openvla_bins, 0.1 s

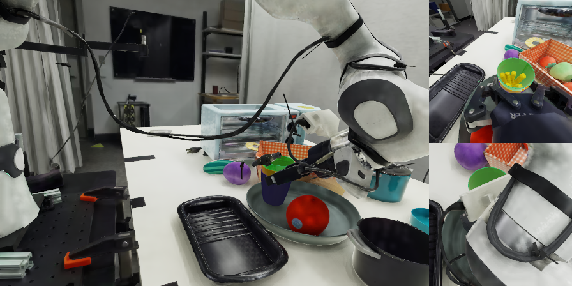R 156 85 598, -59 36 72, 72 -16 67, 84. Camera 317, 4 -96 -28

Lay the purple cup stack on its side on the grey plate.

128 128 128 128 128 128 126
